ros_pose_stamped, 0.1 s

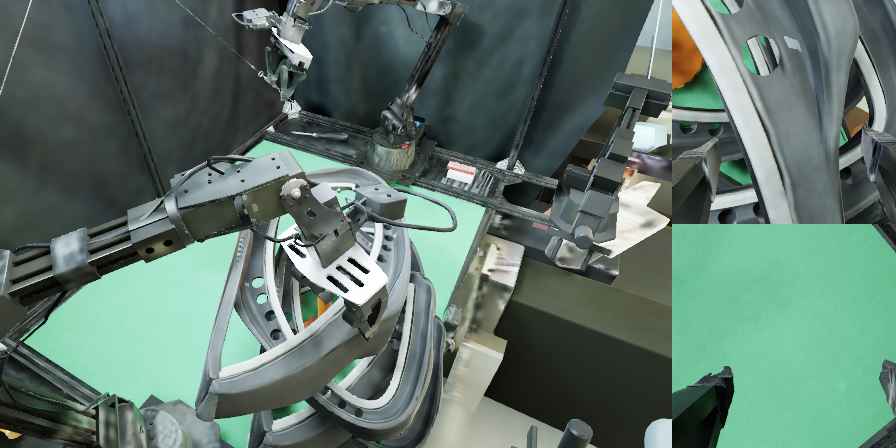R 196 -214 305, 30 38 -87, 79 -62 0, 75. L -205 238 278, -24 -17 -96, -91 39 16, 74. Camera -335 523 723, 34 -65 -68, -89 -47 1
right_pose: {position: {x: 0.1964, y: -0.2138, z: 0.3047}, orientation: {x: -0.871, y: -0.423, z: -0.226, w: 0.111}}
right_gripper: {position: 0.0747}
left_pose: {position: {x: -0.2051, y: 0.2382, z: 0.2782}, orientation: {x: 0.554, y: -0.819, z: 0.003, w: 0.148}}
left_gripper: {position: 0.0744}

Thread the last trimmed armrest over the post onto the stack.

right_pose: {position: {x: 0.1964, y: -0.2137, z: 0.3045}, orientation: {x: -0.870, y: -0.423, z: -0.226, w: 0.111}}
right_gripper: {position: 0.0755}
left_pose: {position: {x: -0.2005, y: 0.2357, z: 0.3202}, orientation: {x: 0.558, y: -0.816, z: 0.000, w: 0.146}}
left_gripper: {position: 0.0754}
